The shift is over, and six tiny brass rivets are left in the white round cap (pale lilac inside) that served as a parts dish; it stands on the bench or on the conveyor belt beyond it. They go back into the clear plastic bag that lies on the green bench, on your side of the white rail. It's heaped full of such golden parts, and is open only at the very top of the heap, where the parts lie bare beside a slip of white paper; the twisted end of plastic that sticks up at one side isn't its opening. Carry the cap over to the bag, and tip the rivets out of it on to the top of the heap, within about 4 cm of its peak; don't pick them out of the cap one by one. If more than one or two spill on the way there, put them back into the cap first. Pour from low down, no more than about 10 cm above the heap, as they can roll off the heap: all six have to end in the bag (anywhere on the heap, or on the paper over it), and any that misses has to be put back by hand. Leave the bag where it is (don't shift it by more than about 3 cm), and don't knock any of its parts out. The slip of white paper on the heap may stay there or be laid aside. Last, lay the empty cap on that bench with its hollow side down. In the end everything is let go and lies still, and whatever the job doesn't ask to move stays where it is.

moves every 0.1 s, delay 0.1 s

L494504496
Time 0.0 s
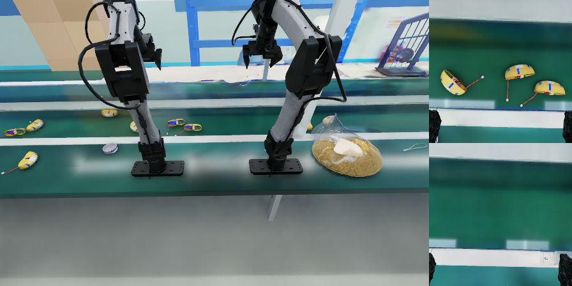C540 R547573452501589546600499501094 L435572453501588547600498501094

L489508493501500499500
L474521483504500499500
L465527475509501498500
L460531468514502499500
L460530470518505501500
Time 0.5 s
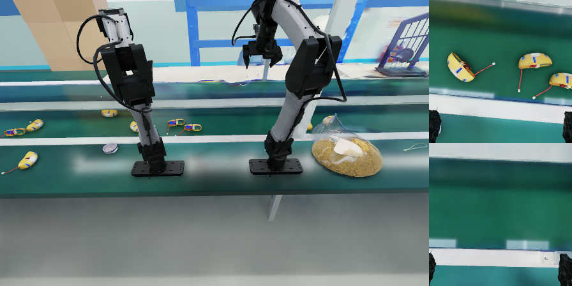C540 R547573452501589546600499501094 L424584445500590544600496509094

L462533474520507502500
L462536477521508504500
L464537478522509506500
L465536477523509508500
L466535476524508510500
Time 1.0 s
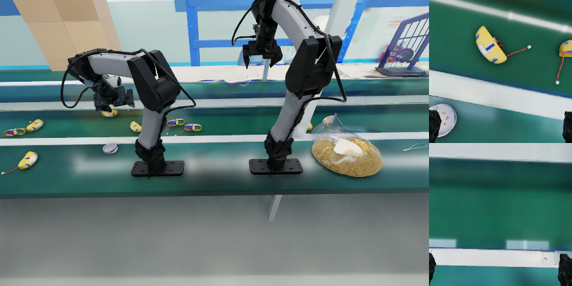C540 R547573452501589546600499501094 L405605427498583556598491517094

L465538476524507511500
L467542474523506511500
L468541473523504512500
L473533477521503514500
L477525482519503514500
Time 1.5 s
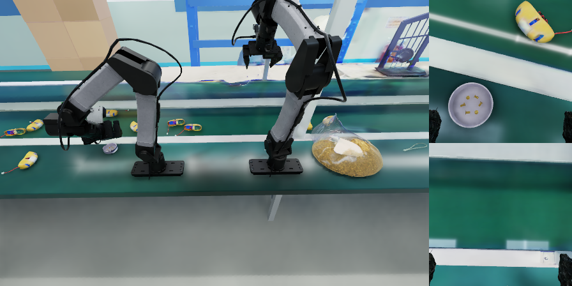C540 R547573452501589546600499501094 L391626410492570571597490520094

L484513491516503513500
L490506496513503511500
L496498502510503508500
L501495505508502504500
L504494506508501501500
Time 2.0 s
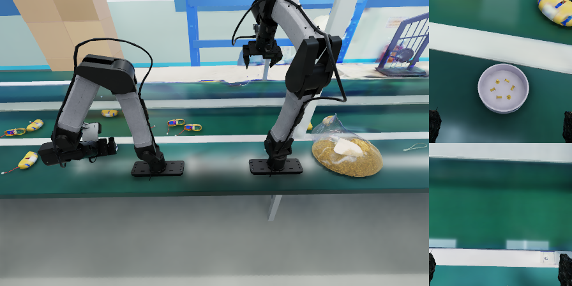C540 R547573452501589546600499501094 L385634404485561578598501518094

L505494506507500499500
L506494506507500498500
L506494506507500497500
L506495505506500497500
L506497504505499497500
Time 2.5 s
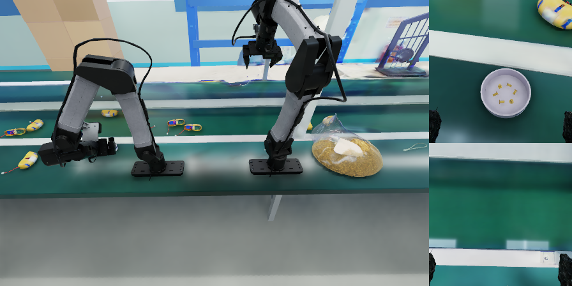C540 R547573452501589546600499501094 L385633405484558580598504517094

L506498503503499497500
L505499501502500497500
L502499500
hold
hold
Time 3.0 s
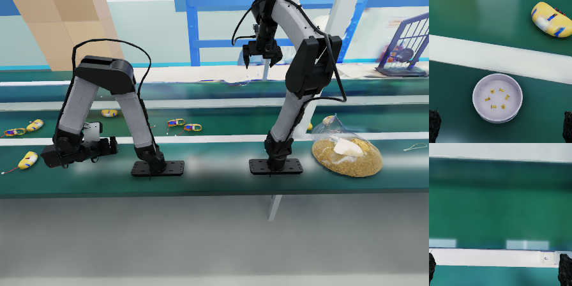C540 R547573452501589546600499501094 L387633406486555582598500517094

L498499499
L497499499
L497499499
L497499499
L497499499
L497499499
hold
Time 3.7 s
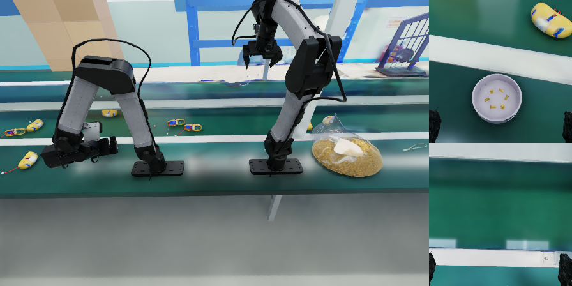C540 R547573452501589546600499501094 L386632406486555582598500517094

hold
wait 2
L499507504
L498513509
L496523516
L496532524
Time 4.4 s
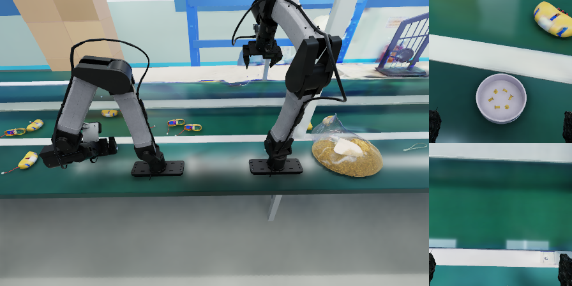C540 R547573452501589546600499501094 L385633406486555582599500517094

L496533524
L492528520499497501500
L488518513498496503500
L490513509498497504500
L493509505498497503500
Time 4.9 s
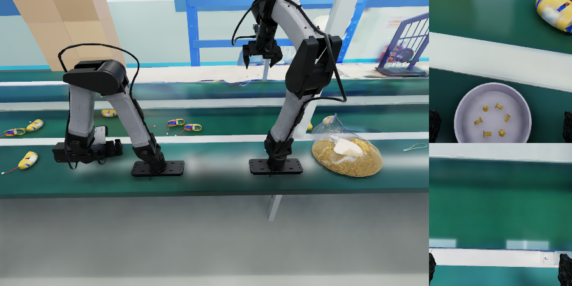C540 R547573452501589546600499501094 L385643414488555583599498516094

L496508503499498502500
L499507502
L501506502
L502505502
L502505502
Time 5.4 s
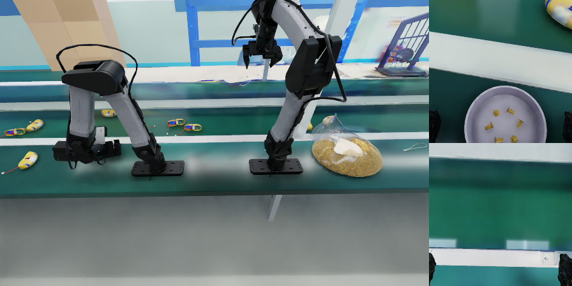C540 R547573452501589546600499501094 L383644415485555582598500518094

L502504501
L500503500
hold
hold
hold
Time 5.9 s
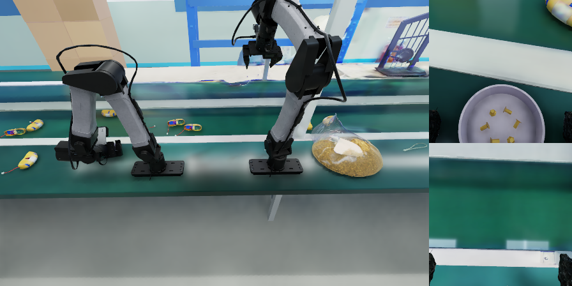C540 R547573452501589546600499501094 L384645415485556582598500518094

hold
hold
L501500500500500499460
L501500500500500499460
L501500500500500500476
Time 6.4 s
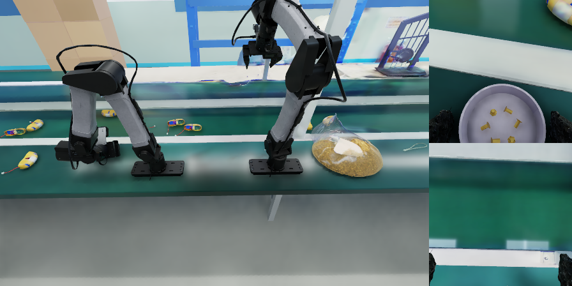C540 R547573452501589546600499501094 L384645415485556582598500518066

L500500500500500500493
L500499500500500500493
L499499500500500500493
R501499501502500500488 L499494500
R502498502504499500488 L499488500
R504494504511498500493 L506476505500502500490
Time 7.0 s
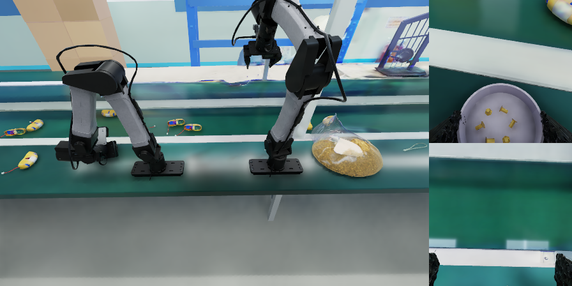C540 R547573452501589545600499501086 L384645415485556582598500518057

R506488505518498500500 L512464510500504500490
R508480506524497501500 L527452521500510501504
R509474510529497500500 L541448529500514499500
R509472514530497500500 L552447532500517497490
R508473516530497499500 L556448530500517496490
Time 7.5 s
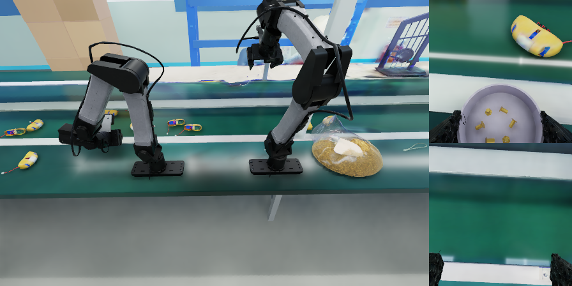C540 R549573452498580560600499504082 L393632423494556583600503505057

R508471518531497499500 L558448526499517495504
R507470517532496499500 L559447524499517495500
R506467516533496499500 L560446520499518496490
R504464515533496499500 L561446517499517496490
R503462515534496499500 L562446513498517496504
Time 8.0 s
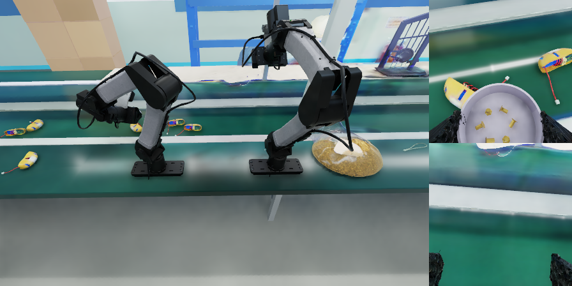C540 R553571455498560580600497506082 L417613436519555581597504475057

R503461514534496499500 L562445510498517496500
R503461512534496499500 L561444506498517497490
R502458510534496498500 L560444503498517497490
R502456507535496498500 L559444501497517498504
R502455505535496498500 L558444499497517498500
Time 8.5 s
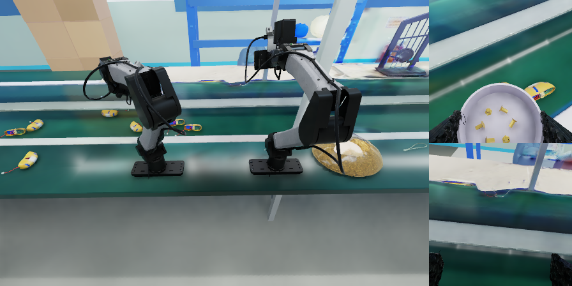C540 R555568459495533594600494507082 L444593443545555570584501445057

R502455503536497498500 L557443498497516498490
R501454500536496497500 L555446497497516497490
R499454497536496497500 L555447497496515496504
R500452493536497497500 L555449498496514496500
R498452489537497497500 L556449498496514496490
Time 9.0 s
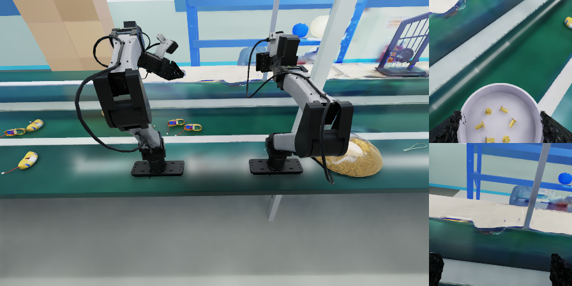C540 R557564461493504600599491507082 L471571442567554551562498421057

R497452485537497497500 L556449498497513496490
R495453479536497497500 L556448497498512496504
R494453475536497497500 L557448496499512495500
R492454468536497498500 L559451496499511495490
R489457464536496498500 L560453496499511494490
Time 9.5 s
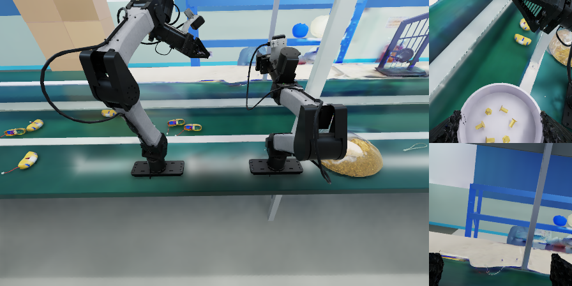C540 R556558460490473596599488507082 L498554441580553527538490408057

R485459459536496498500 L562456495499511494504
R481461455536495499500 L563458494499510493500
R480464451535495499500 L565464493499510492490
R483466448534497501500 L566469492500510492490
R489469451530499503500 L557473494501508492504
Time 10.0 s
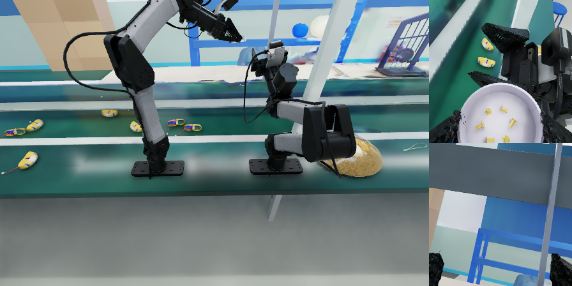C540 R548551448480443580598483512082 L527542437587549505516482403057

R494475456526500504500 L550474497503506491500
R501481468519503504500 L533476501504502491490
R505487477513504504500 L522475502505501491490
R506490486508504503500 L511476505506499492504
R506494492505503503500 L506476506507498492500
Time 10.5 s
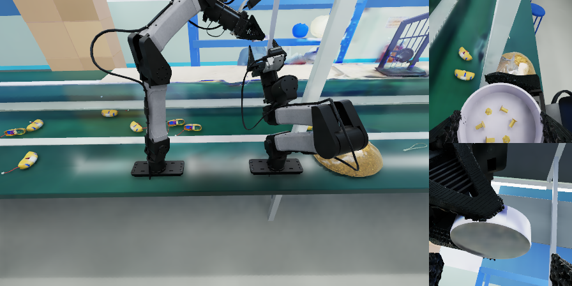C540 R543545436479425562598482511082 L543541435588546494506477403057

R505497496502503502500 L504479506507498493490
R504499498501502502500 L503480505507498493490
R503500500 L503480505507499493504
R503500500 L503481506507499493500
R503500500 L502482505506499494490
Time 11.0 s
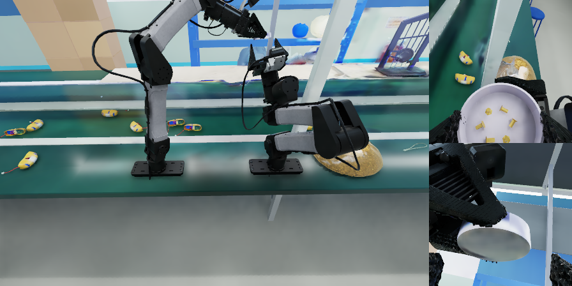C540 R544544434481422560598483509082 L544539435590544495505478403057

R502501501 L501486504505499496490
L500492502503499498504
L500499502
L500504502500499501490
L500504501
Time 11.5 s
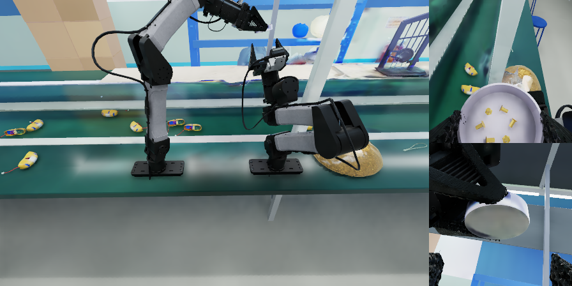C540 R545544434482422560598484508082 L544534436592540498505483402057

L500504500499500501504
L500504500
L500504500499500501490
L500504500
L500504500499500501504
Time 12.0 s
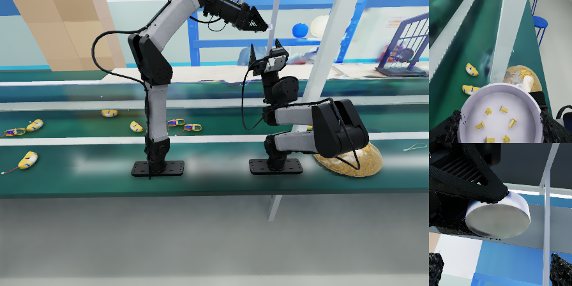C540 R545544434482422561598484508082 L544534436592540499506483402057

L500502499
L499500499500500500490
hold
L499498499500500499504
L499497499
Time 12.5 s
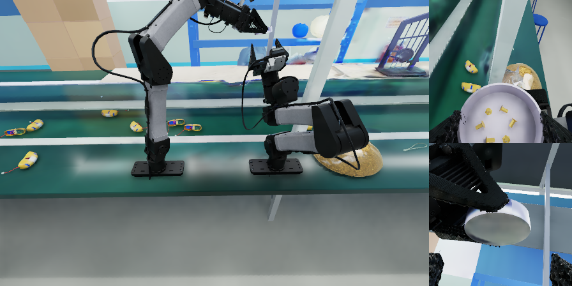C540 R545544434482422561598484508082 L545536436591541498506482402057

L499497499500500499490
L498495498
L498495498501500499504
R499496501 L498495498
R499493503 L498495498501501499490
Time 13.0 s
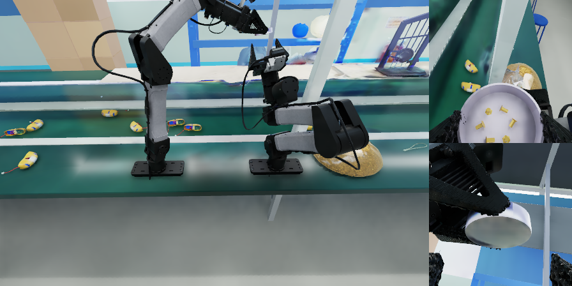C540 R545544434482422561598484508082 L545536437591541498506482402057

R498487506 L498496498
R497480508 L498496498501500499504
R496475507 L498496498
R496476506500500499500 L498496498501500499490
R497483505 L499496498
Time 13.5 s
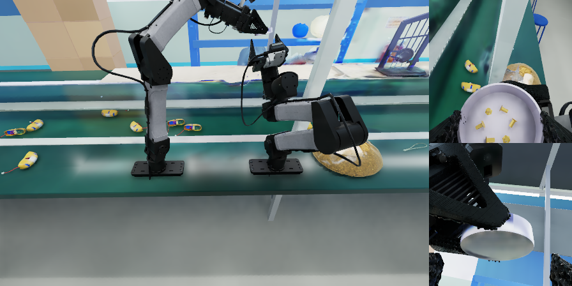C540 R544540436483422560598484508082 L545536436591541498506482402057

R497487505 L499497499500500499504
R497491503 L499498499
R498491501 L500499500500500500490
R498491500
R499490499 L500501500500500500504
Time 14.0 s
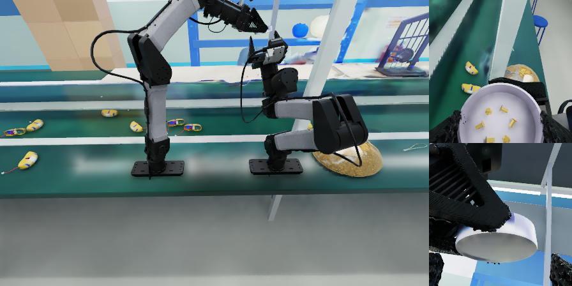C540 R544539438482423562598483508082 L544535436591540499506483402057

R499489498
R499491498 L500501500500500500490
R499495498
L500501500499501501504
hold
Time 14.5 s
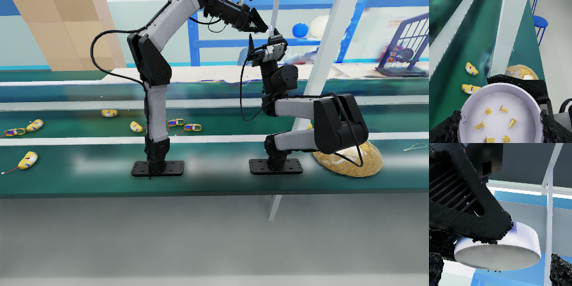C540 R543537438481424562598483508082 L544535436592540499506483402057

L500501500499501501490
R501498499 L501504500
L501505500498501502504
L501506500
L502505501499500501490
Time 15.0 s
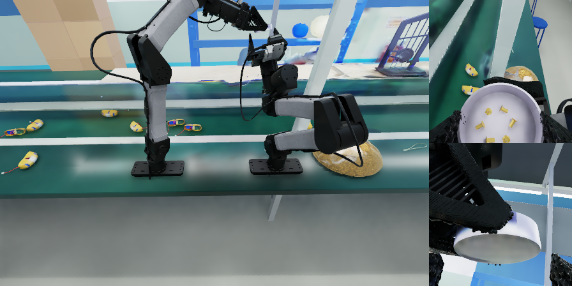C540 R543537438481424562598483508082 L544533435592539499506483402057

L503507502
L503507503499500501504
L503507503
L503507503499500501490
L503506502
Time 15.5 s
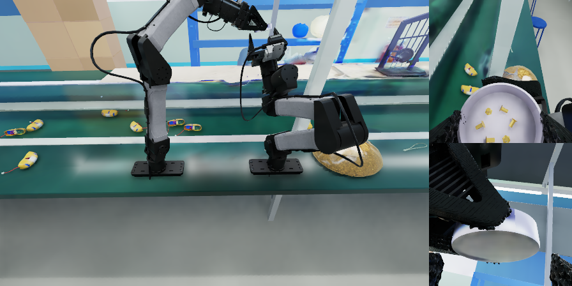C540 R543537438481424562598483508082 L544534435592540498506483402057

L502503502500500501504
L502501502
L501499502501500500490
L499496500
L498494499501500499504
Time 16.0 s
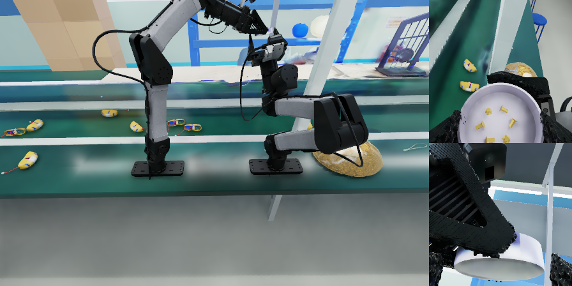C540 R543537438481424562598483508082 L545537436591542497506481402057

L498494498
L498495499501500499490
L499498499
L499499499500500500504
L499499499
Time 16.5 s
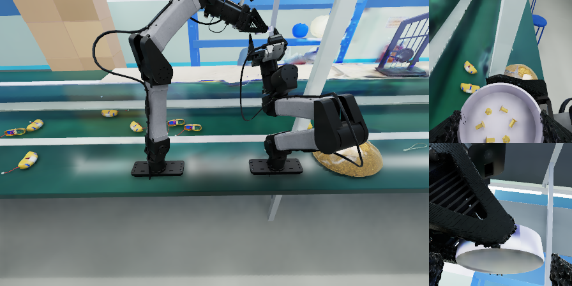C540 R543537438481424562598483508082 L545535436591541498506482402057

L499499499500500500490
hold
L499501499500500500504
hold
R500498498 L499501500500500500490
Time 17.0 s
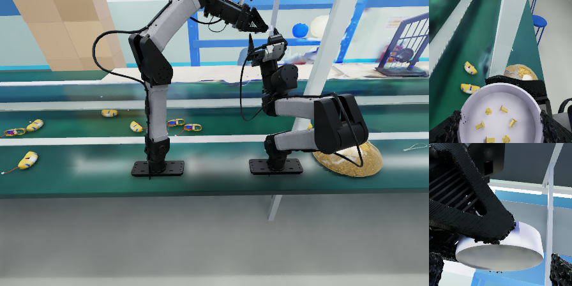C540 R543537438481424562598483509082 L545535436591540498506482402057

R500495496
R500495496500501500494 L500501499500500500504
R499497499499501500494
R498502504498501499471 L500500499500500500490
R497504506497501499473
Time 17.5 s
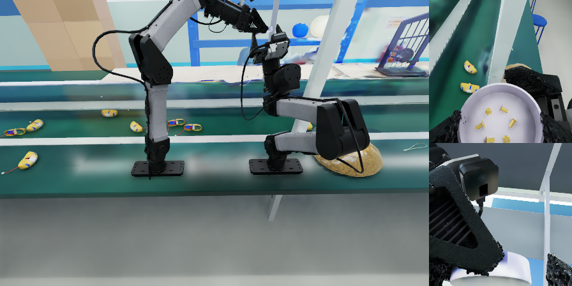C540 R544534435482421558598484508070 L545536436591541498506482402057

R498505506497501499486 L499498500501500499504
R500504506497502500494 L499498500
R500504506497502500494 L499498500501500500490
R500504506497502500494 L499498499
R500504506497502500504 L499498499501500500504
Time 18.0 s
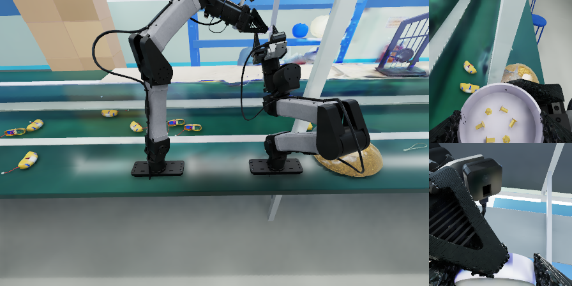C540 R543534435481421558598483509057 L545536436591541497505482402057

R501503505 L499498500
R501503505 L499498500501499500490
R501503505 L499498500
R501503505 L499498500501499500504
R501503505 L499498500
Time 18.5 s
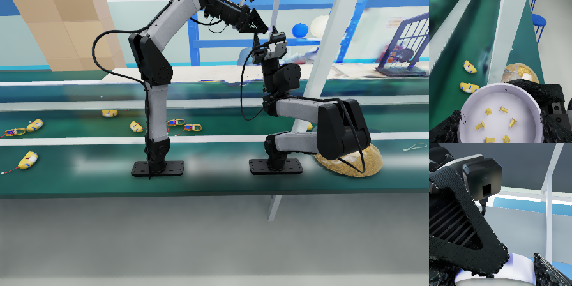C540 R543534435481421559598483509057 L545536436591541497505482402057

R501503505 L499498500501499500490
R501503504 L499498500
R501503504 L499498500500500500504
R501503504
R501504504 L500499500500500500490
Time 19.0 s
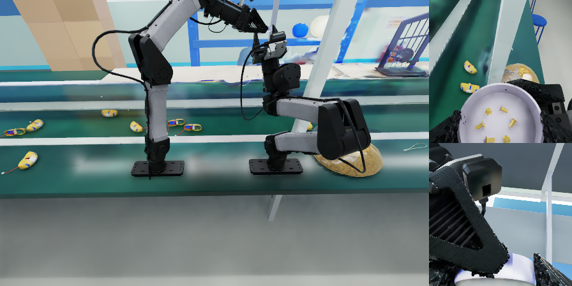C540 R543533435481421559598483509057 L545535436591541498506482402057

R501505504
R501505504 L500501501500500500504
R501506505498501500514 L500501501
R501506505498501500509 L500500500500500500490
R501505503 L501500500
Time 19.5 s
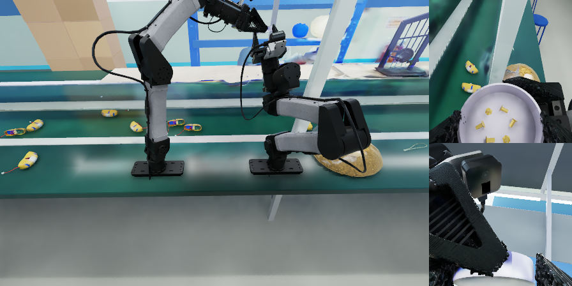C540 R543534436483423561598484507064 L544535436591541499506483402057

R498498493504497499500 L501500499499500499504
R498493487507496500500
R496492486507495500500 L501502500499500500490
R496492486507495500500
R496492486507495500500 L501501500499500500504
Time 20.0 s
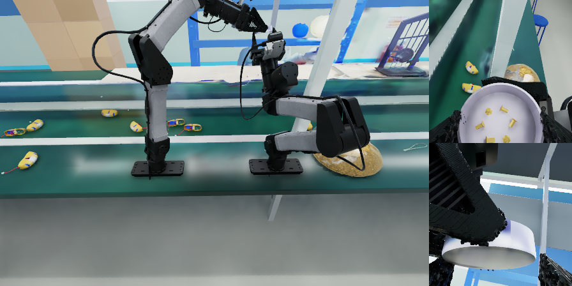C540 R544537440485427566599484505066 L544535436591541499506483402057

R497492486507495500500
R497492487507496500500 L501501500499500500490
R498493490505496500500
R499495493503498500500 L501500500500500499504
R500497497
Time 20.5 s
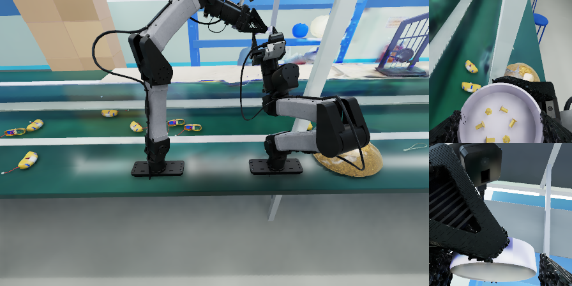C540 R543536437482423562598483507066 L544536436591541498506482402057

R501499499 L500498499500500499490
L499496499
L499496499500501499504
L499496499
L499496498501501499490
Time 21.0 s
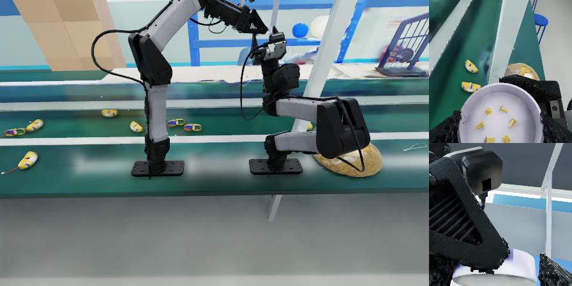C540 R543535436482422560598483508066 L545536436591541498506482402057

R500501502 L499496499
R500501504 L499496499501501499504
R500501505 L499496499
R500502506 L499498499500500500490
R499502506
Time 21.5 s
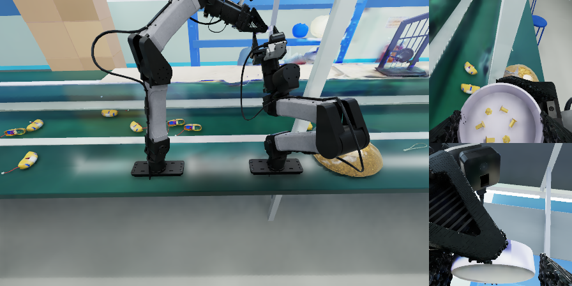C540 R544535436482423561598483507066 L545535436592540498506482402057

R499501505 L500502500500500501504
R499500503 L500503501
R499500502 L500503501499500501490
R498500502 L500504501
R498500502 L500504500499500501504
